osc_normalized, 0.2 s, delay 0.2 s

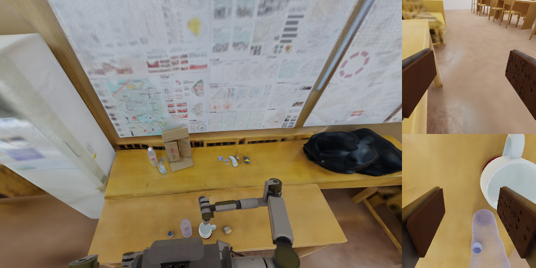R 345 -102 180, 7 1 -100, -98 -17 -7, 49. L 77 -307 112, -31 -92 -23, -95 32 0, 66. Camera -53 -69 1404, 69 -4 -72, -7 -100 -1

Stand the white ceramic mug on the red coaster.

[0.000, 0.000, 0.000, 0.003, 0.002, -0.005, -0.18, 0.000, 0.000, 0.000, 0.000, 0.000, 0.000, -0.56]
